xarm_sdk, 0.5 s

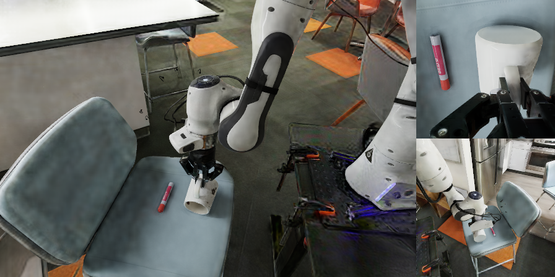R 499 22 117, 2 9 -100, -98 17 0, 19. Camera 439 504 759, 6 -73 -68, -99 -12 3
arm.set_servo_cartesian([499.4, 21.8, 116.8, -180.0, 5.1, -100.1])
arm.set_gripper_position(180)

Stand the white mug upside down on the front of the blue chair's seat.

arm.set_servo_cartesian([503.1, 62.9, 124.9, -180.0, -12.5, -100.6])
arm.set_gripper_position(0)
